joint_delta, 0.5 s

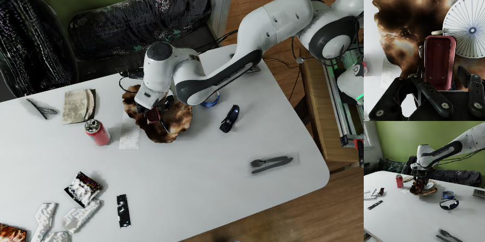R joints 6 74 15 -41 -16 124 -93, 819 174 55, 16 3 -99, -93 -32 -16, 68. Camera 674 623 881, 3 -46 -89, -100 -7 0

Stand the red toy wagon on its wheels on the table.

R500513501519500505499455
